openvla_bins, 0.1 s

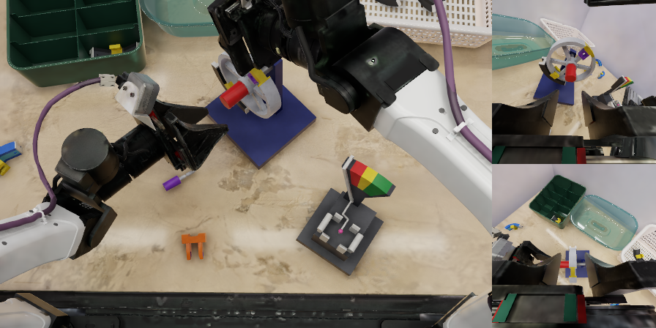R -9 -178 661, -58 -46 67, 74 -64 21, 54. L -56 -67 760, 75 -61 25, 61 50 -61, 49. Camera 848, -1 -33 -94

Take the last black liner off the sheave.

128 128 128 128 128 128 161 128 129 129 127 128 128 148
